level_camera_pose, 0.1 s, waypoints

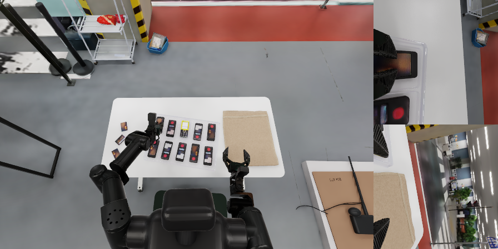R 280 1104 362, 13 12 98, 98 12 -14, 95. L -217 1216 569, 7 72 69, 100 0 -10, 19. Camera 1243, -1 91 42, 100 2 0
R570776341513512598598512486095 L446804392507572569600500490019

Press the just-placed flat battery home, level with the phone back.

L446800393506573568600500491058
